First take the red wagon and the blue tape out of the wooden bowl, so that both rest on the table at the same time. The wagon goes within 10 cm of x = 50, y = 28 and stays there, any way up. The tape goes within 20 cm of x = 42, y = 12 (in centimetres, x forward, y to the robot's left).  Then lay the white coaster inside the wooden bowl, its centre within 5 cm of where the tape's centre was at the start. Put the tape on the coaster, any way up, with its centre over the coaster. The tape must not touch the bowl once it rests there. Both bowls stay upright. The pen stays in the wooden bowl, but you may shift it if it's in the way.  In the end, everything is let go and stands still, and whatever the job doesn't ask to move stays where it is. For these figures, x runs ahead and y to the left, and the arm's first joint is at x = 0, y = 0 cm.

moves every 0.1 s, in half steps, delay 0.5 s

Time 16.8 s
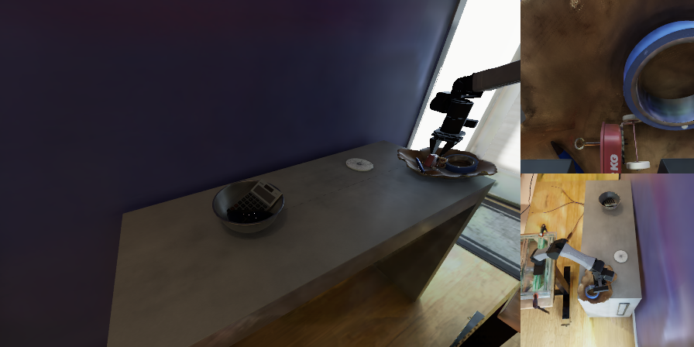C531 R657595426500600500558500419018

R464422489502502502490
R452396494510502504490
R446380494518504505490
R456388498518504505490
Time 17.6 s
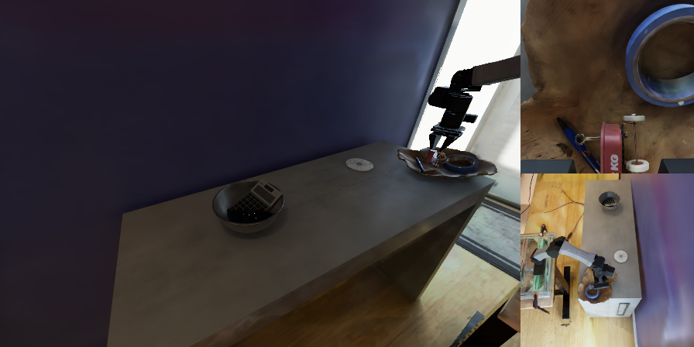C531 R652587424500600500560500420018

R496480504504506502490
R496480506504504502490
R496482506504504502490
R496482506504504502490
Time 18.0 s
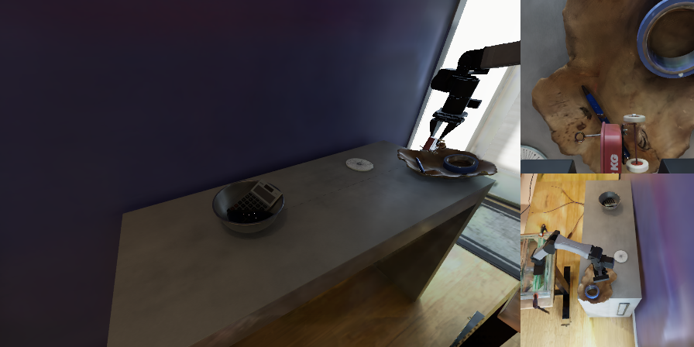C531 R648577424498600506560506420018

R496484506
R498488502
R498492500
R498496498
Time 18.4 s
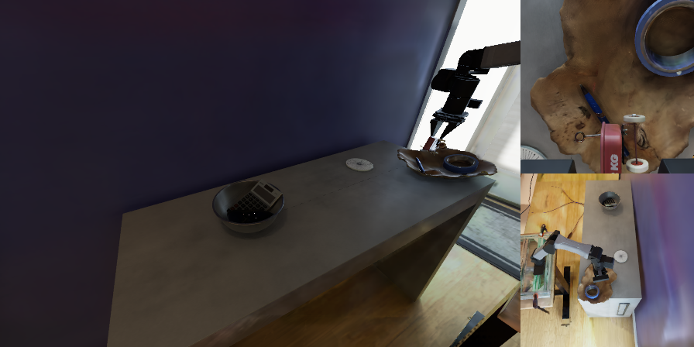C531 R648576424498600506559506420018

R500496500
hold
hold
hold
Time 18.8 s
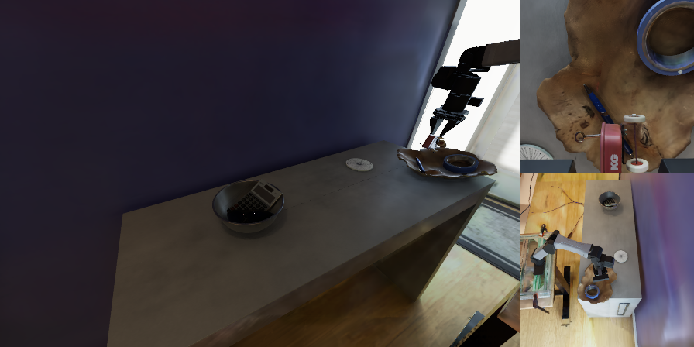C531 R648575425498600507558507419018

hold
R482502499508486500490
R464502499514474499490
R415508479524446499490
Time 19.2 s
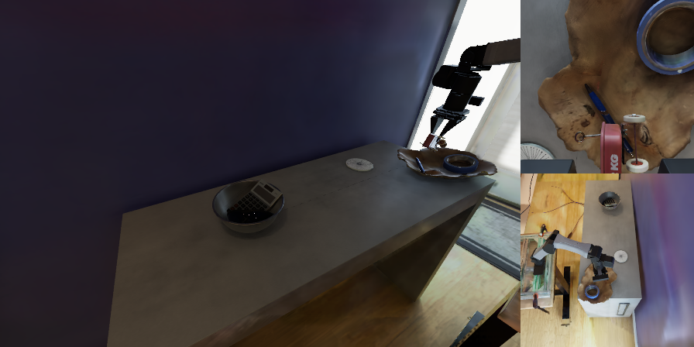C531 R647574425498600507558507419018

R375516464532422497490
R344526446536404495490
R332528444540396495490
R336530448542396494490
R342528452544396494490
R346530453544398494490
R346530451546396492490
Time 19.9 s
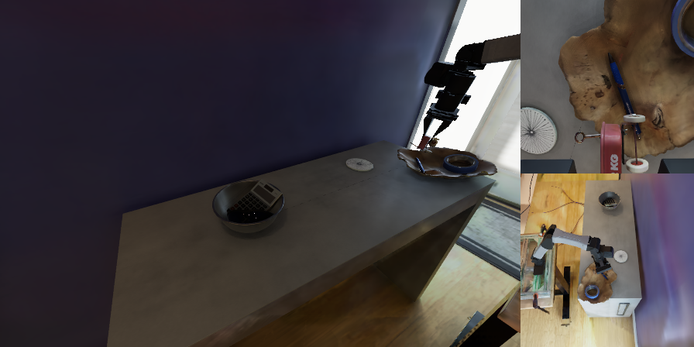C531 R630573416493599516581515443018

R346536449544396490490
R344544452544396488490
R340556460542400488490
R341568462540404489490
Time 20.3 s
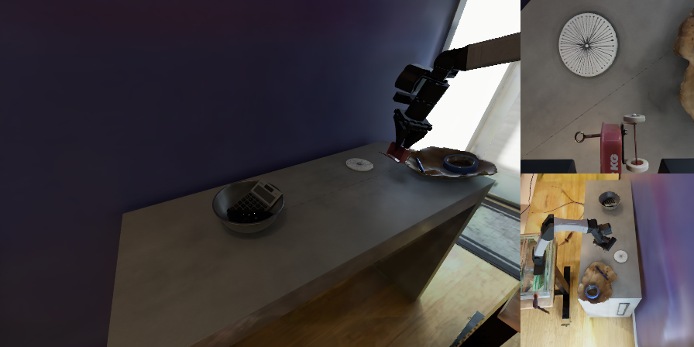C531 R601575402480595524598522498017

R371602477527428485490
R400628494515448481490
R442642514507472480490
R479646527501488478490
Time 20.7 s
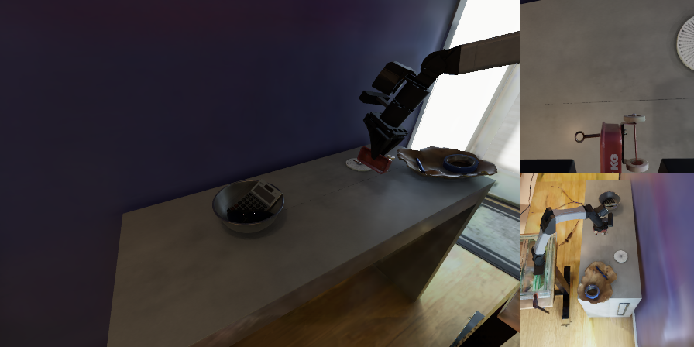C531 R574573387464590526583518553017

R511624524499496478490
R517598519499498484490
R515570519502500488490
R513560520502500490490
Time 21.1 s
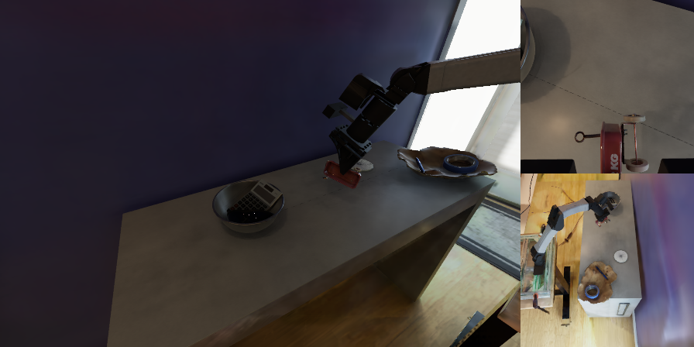C531 R552582381456587523561510579017

R513560520504500490490
R513560520502500490490
R513560520502500490490
R513560520502500490490
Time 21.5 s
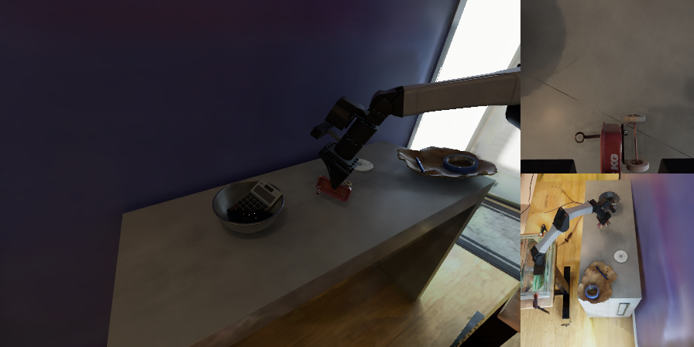C531 R551592381461590521559508580017

R511556518502502492490
R506542514502502494490
R500518510
R496502504
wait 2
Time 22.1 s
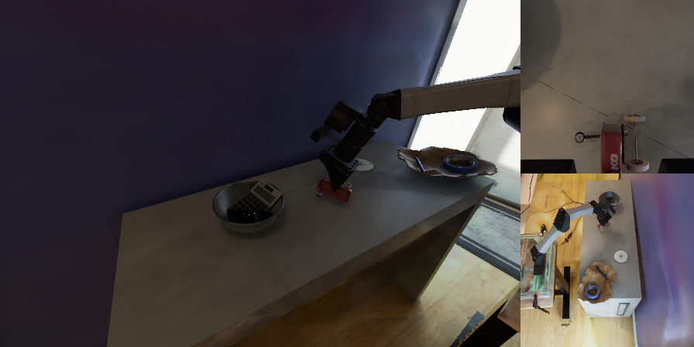C531 R553597382464591520559506580017

hold
hold
hold
R500502498500500500526
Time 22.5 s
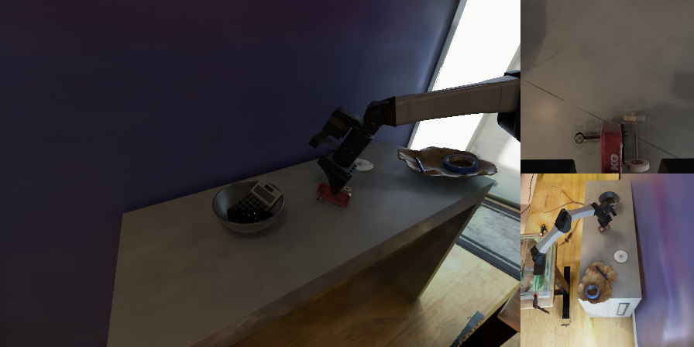C531 R553599384464591521560505580017

R500502498500500500526
R500502498500500500524
R502502496
R504502496
R504502496
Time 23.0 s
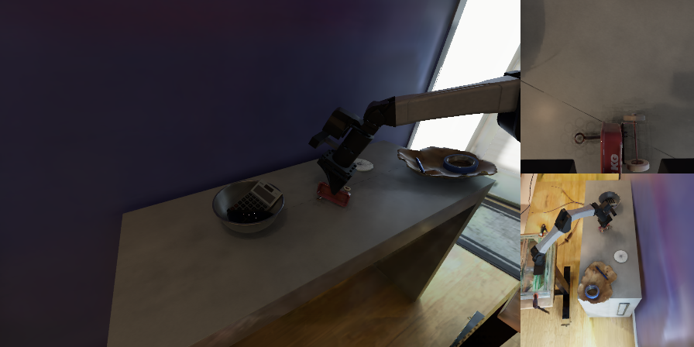C531 R553599384464591522560504580018

R504502498
R504502496
R504502498
R514488492498500496500
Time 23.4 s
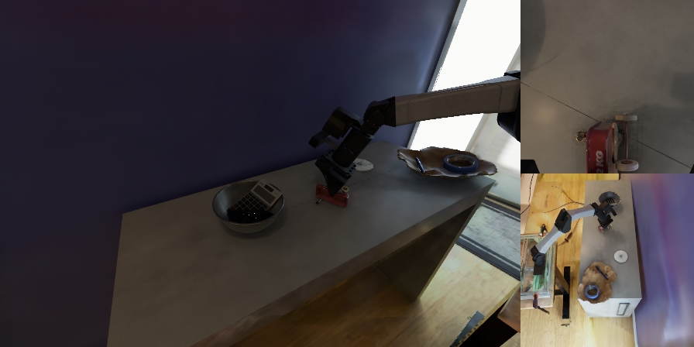C531 R553599384464591522560504580042

R524472487496500492500
R531422483496500494500
R535372481
R568350502500504498500
R595332527504506502500
R638356547504512498500
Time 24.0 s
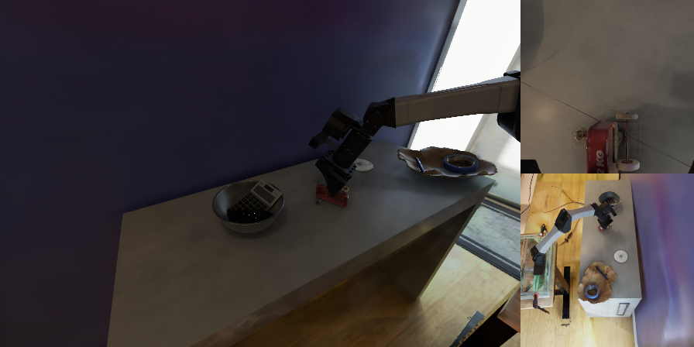C531 R554600384465591522560504580042

R668400566502514490500
R684450565497516480500
R686478557493514476500
R680482548493512474500
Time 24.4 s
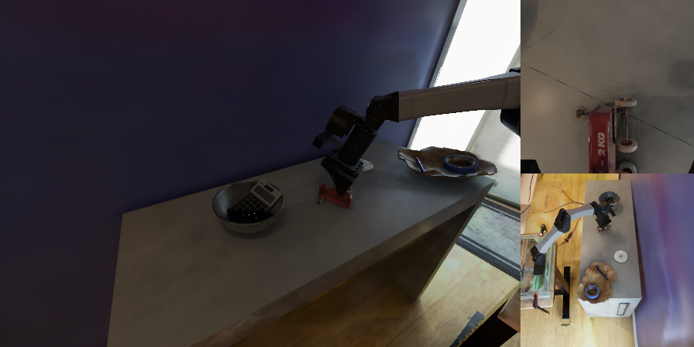C531 R561591381471594519561503579042

R678468544493510476500
R674454546497510480500
R676448548497510480500
R678452548497510478500
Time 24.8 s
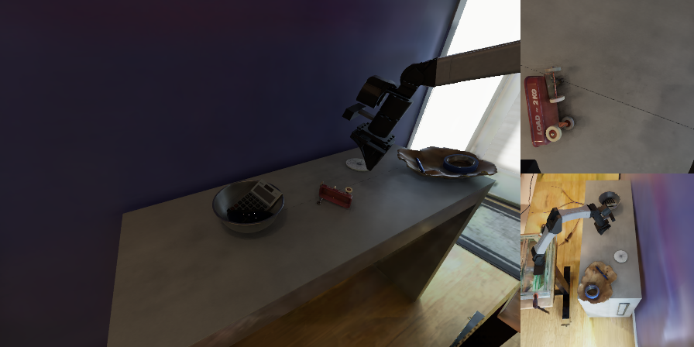C531 R588582393480596521570499572042

R678458546495508478500
R680462540493508476500
R681462536493508476500
R674462540495510476495
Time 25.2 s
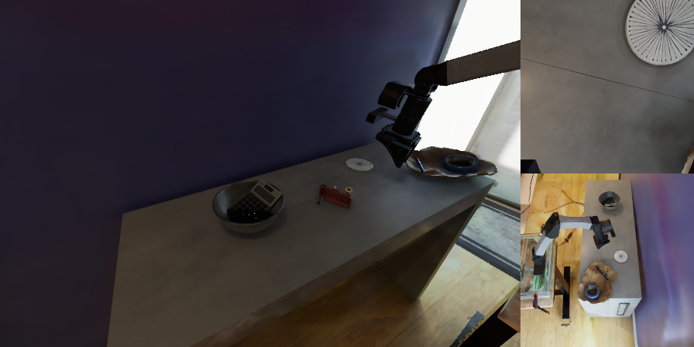C531 R616583402494598517576494565042

R668464544497510478495
R638476543497508482500
R610492544499506486500
R563514524496502490500
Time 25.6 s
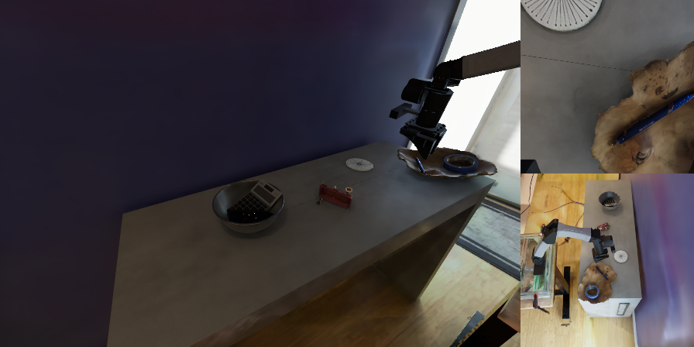C531 R643582412506599514581487558042

R530526505494498494500
R506514504
R498504504
R498502504
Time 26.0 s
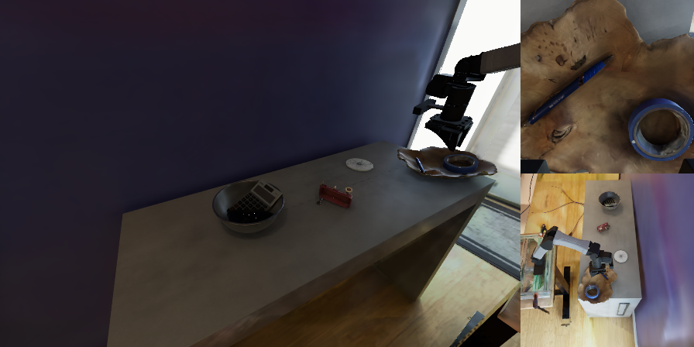C531 R668580419516598513585480549036

R498502504
hold
R496512506500512500500
R496522510500526502500
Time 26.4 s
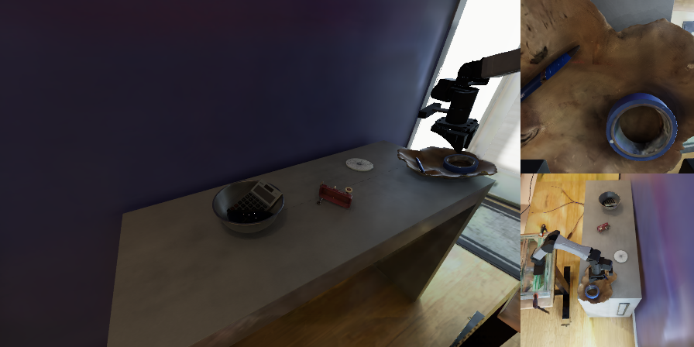C531 R673583419518598510585479549036

R501556526500542502500
R504576542502554504500
R510582542506544504500
R517580533508532502500
R517554519508518502500
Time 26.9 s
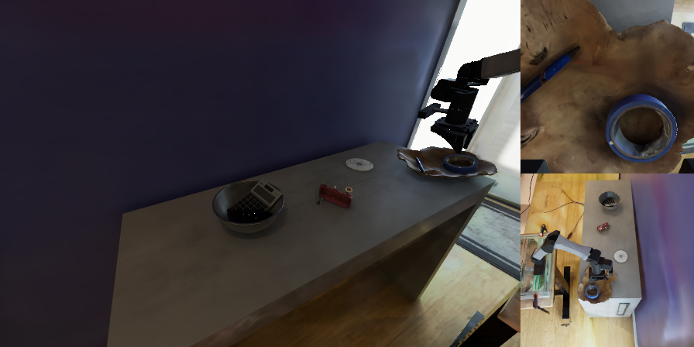C531 R672585419519598508585480548036

R510538510506512502500
R506522504502508502500
R504514504502508500500
R504508504502508500500
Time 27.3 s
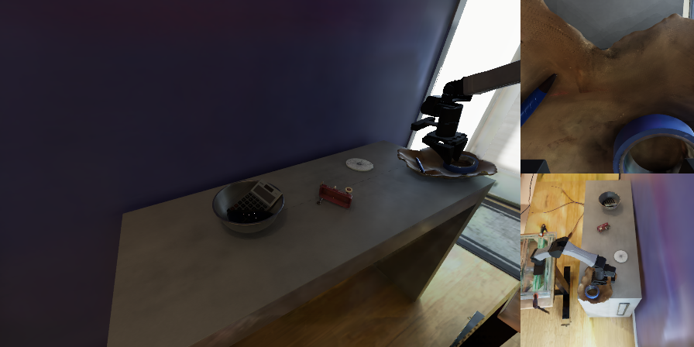C531 R673600423520598502593480532036

R504504502502508500500
R506504502502506500500
R506504500500506500500
R506504500
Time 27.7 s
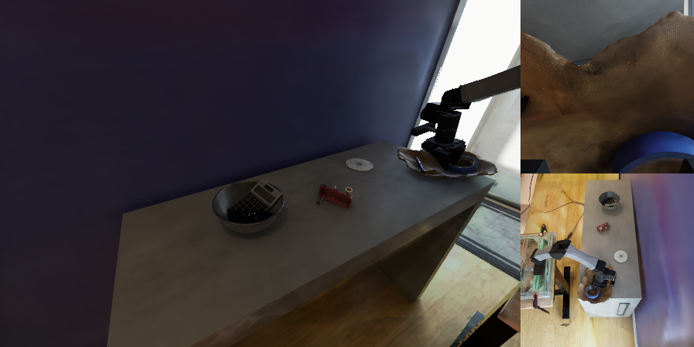C531 R674604424520598503593480530036

R506502500
R502502500
hold
R498496502
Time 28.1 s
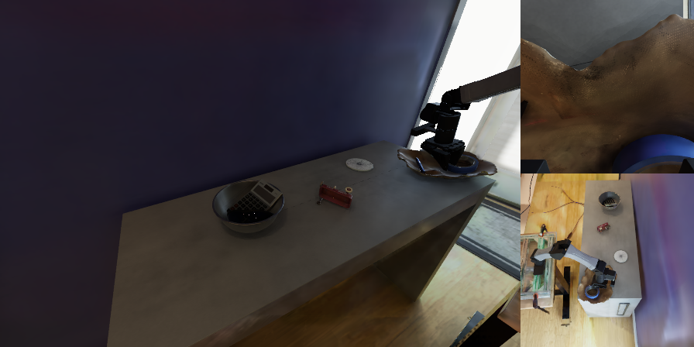C531 R674604424520598504594480529036

R498496502
R498496502
R498496502
R498496502
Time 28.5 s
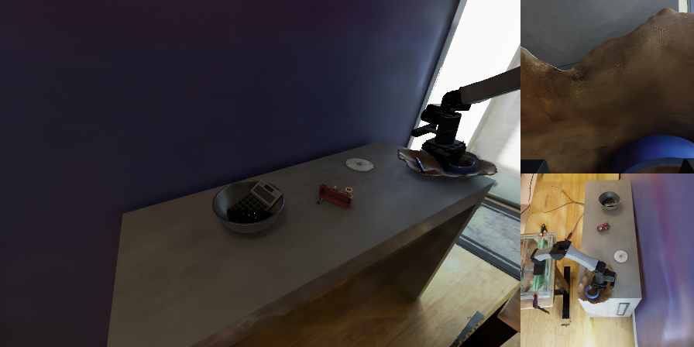C531 R675605424520598503594480527036

R498496502
R498496502
R498496502
hold
hold
hold
R500500496
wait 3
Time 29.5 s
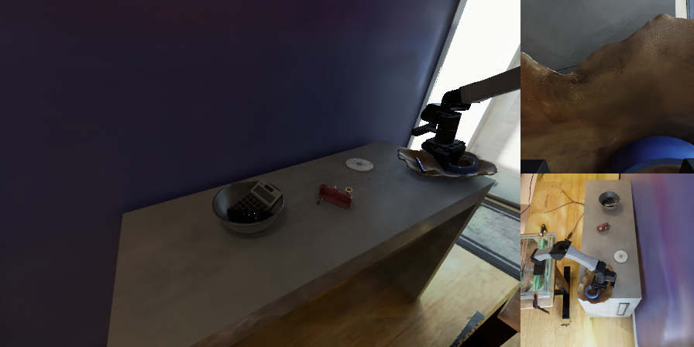C531 R675604425520598504594480526036

R500500498500500500464
R500500498500500500464
R500500500500500500477
R500500502502500502490
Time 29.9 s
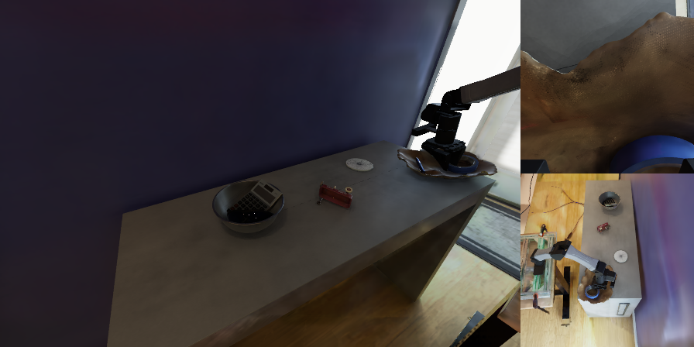C531 R675604424520598503594480527036

R500500502502500502490
R498500502502500502490
R500480490496498500490
R501460480492498500490
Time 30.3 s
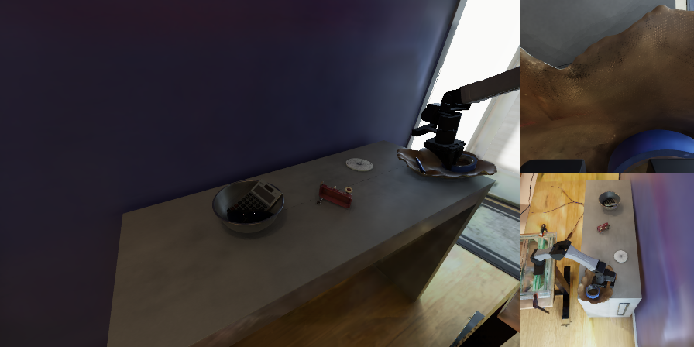C531 R675604424520598503594480526011

R495408480492498500490
R492358486496498502490
R443356472502490506490
R398374448506480512490
R353414407503470514490
R328450388499466514490
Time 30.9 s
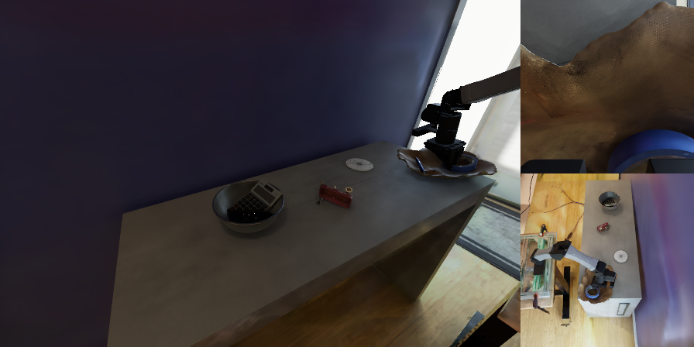C531 R675603422521598500594480527010

R328476380493468514490
R340488384493472514490
R348486389495474516490
R348480393499474518490
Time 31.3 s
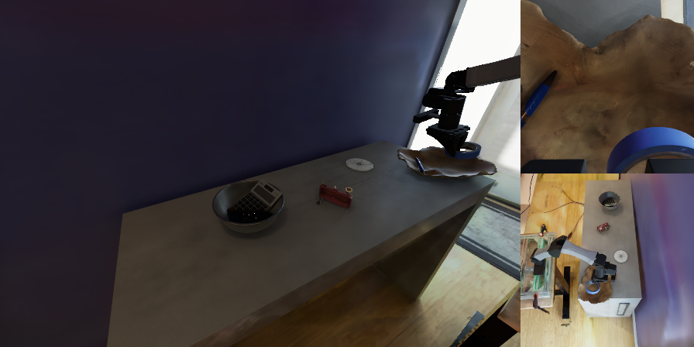C531 R665586419519598504592480535010

R346474397501474520490
R342474394499474520490
R342476394497474518490
R340478398495474518490
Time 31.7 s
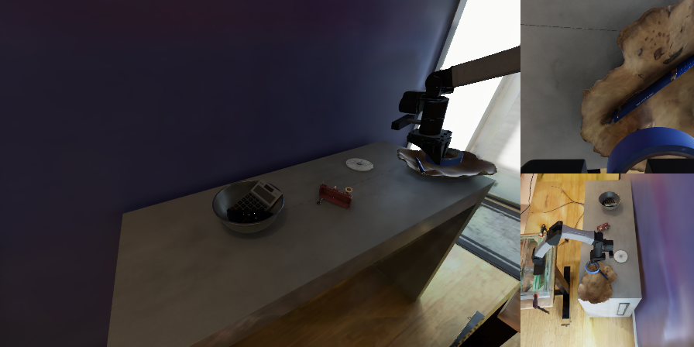C531 R637587399516599500581487556010

R340492404495474516490
R350514399490474510490
R385554420490480508491
R414584445492488508491
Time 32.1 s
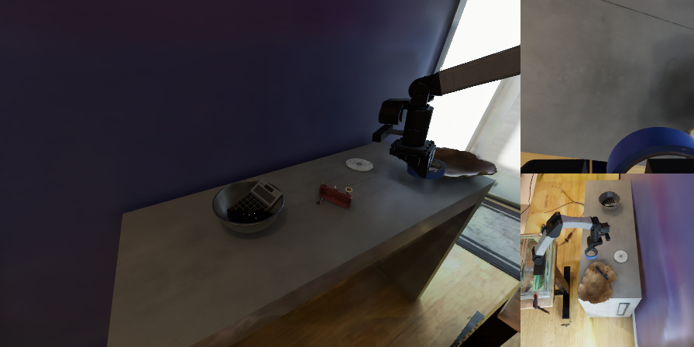C531 R613587382511599502569491572010

R461592471494496504491
R482590499498504504491
R496568502498506502491
R502550500496506502491
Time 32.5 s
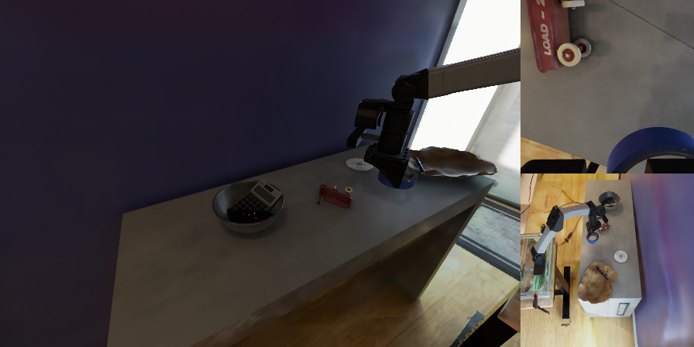C531 R586588368501600503555496584010

R500530502498504502491
R500518502498504502491
R498512502498504502491
R500512502
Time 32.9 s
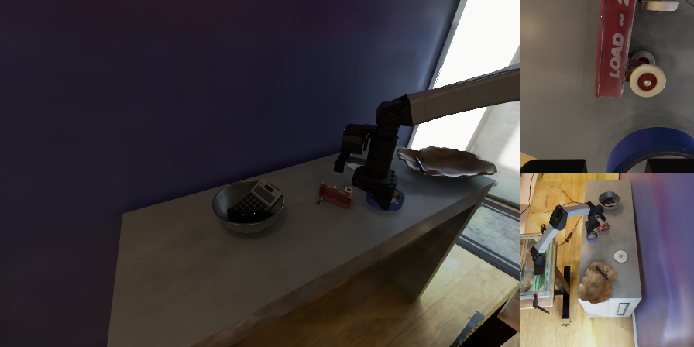C531 R583601363503600501551498586010

R500512502
R500512502
R500512500
R502510498
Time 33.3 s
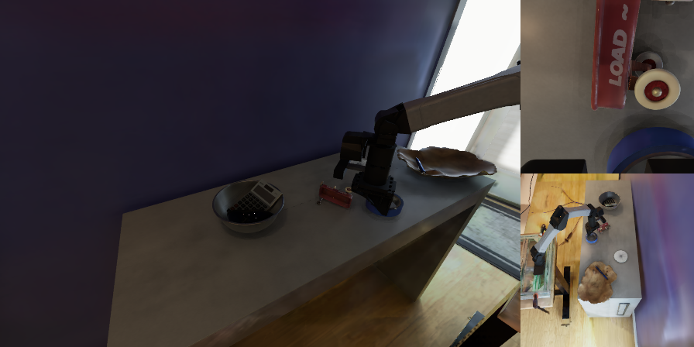C531 R583603363503600501551498586010

R502506496
R502502496
hold
hold
hold
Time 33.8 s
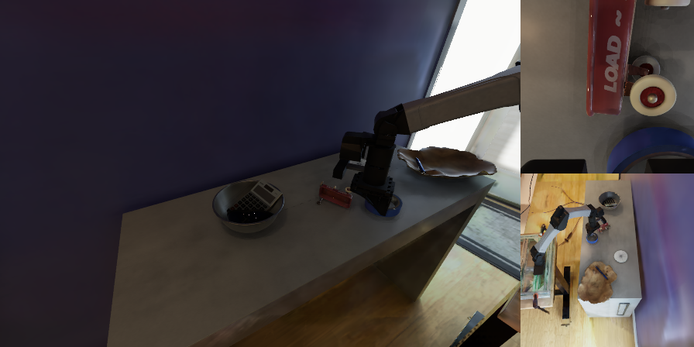C531 R583604363502600501553498585010

hold
R500498500500500502531
R500498500500500502531
R500496500500500500528
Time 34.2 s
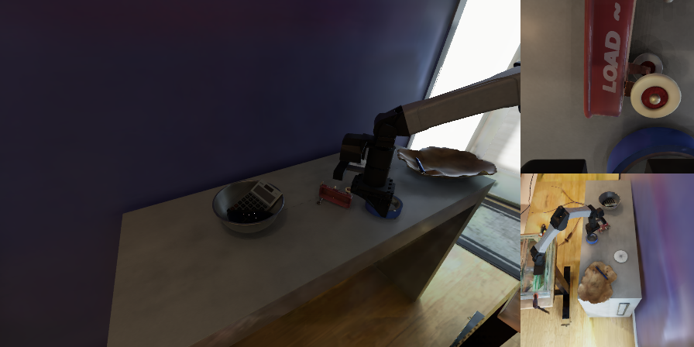C531 R583605363503600500553499585010

R496492502500500502506
R494492504
R494492504
R494492504
R494492502
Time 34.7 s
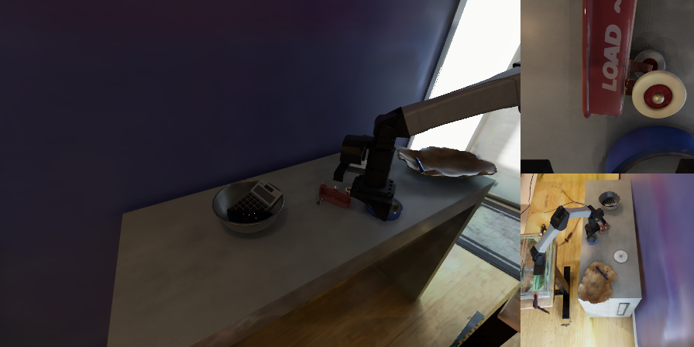C531 R584606363503600499553499585042

R494492502
R498476500
R504460498500500498500
R511420518510506502500
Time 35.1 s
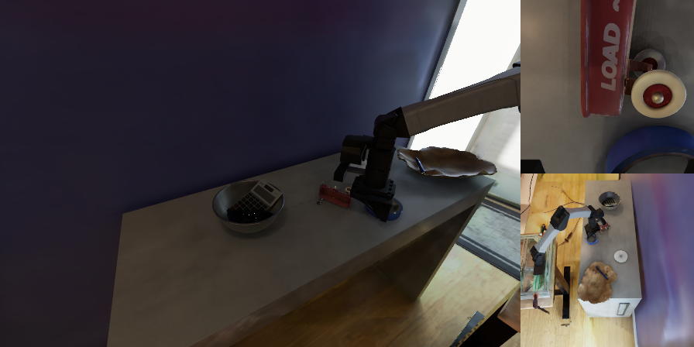C531 R584606363503600499553499585039

R515384537520512507500
R508384608549528538500
R496390672578542567500
R513414706593552577500
R518434719599556576500
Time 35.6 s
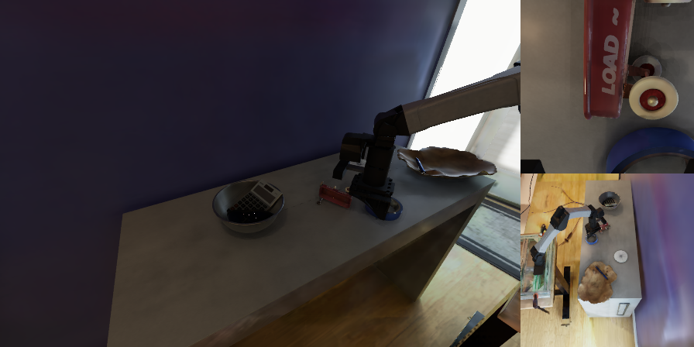C531 R582603363502600499553500585039

R520446711597556575500
R525444699597556573500
R531438685593554569500
R538430679591552569500
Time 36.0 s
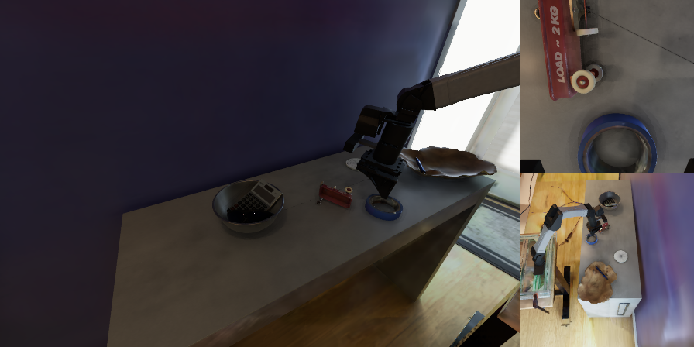C531 R587589379483596523567494574039

R531452651572542553500
R522482623555532540500
R509514580533520521500
R507548538512510506500
